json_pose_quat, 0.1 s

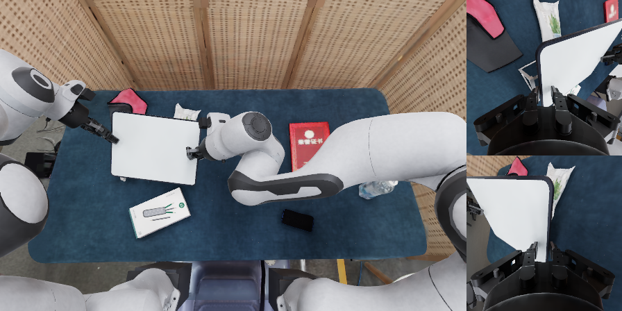R 428 130 148, 9 54 -84, 26 -82 -50, 25. L 466 419 171, -14 -43 -89, -37 -81 45, 24. Camera 155 -5 857, 37 2 -93, 5 -100 0
{"right": {"position": [0.428, 0.130, 0.148], "rotation": [0.274, -0.952, -0.113, -0.079], "gripper": 0.025}, "left": {"position": [0.466, 0.419, 0.171], "rotation": [0.233, 0.951, -0.200, -0.024], "gripper": 0.024}}

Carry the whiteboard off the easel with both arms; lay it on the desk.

{"right": {"position": [0.410, 0.079, 0.144], "rotation": [0.288, -0.954, -0.077, -0.039], "gripper": 0.000}, "left": {"position": [0.466, 0.361, 0.166], "rotation": [0.232, 0.946, -0.212, -0.082], "gripper": 0.000}}
